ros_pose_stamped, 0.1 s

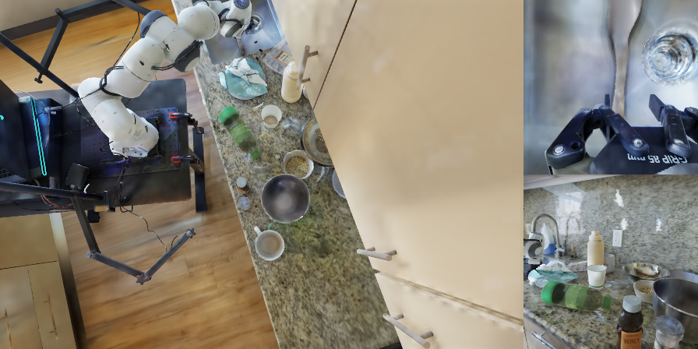R 496 534 -106, -7 24 -97, 96 27 -1, 60. Camera 505 -485 1372, 1 18 -98, 99 -12 -1
pose: {position: {x: 0.4961, y: 0.5341, z: -0.1059}, orientation: {x: -0.601, y: -0.789, z: -0.072, w: 0.102}}
gripper: {position: 0.0604}

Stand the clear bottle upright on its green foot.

pose: {position: {x: 0.4956, y: 0.5342, z: -0.1037}, orientation: {x: -0.603, y: -0.788, z: -0.073, w: 0.103}}
gripper: {position: 0.0599}
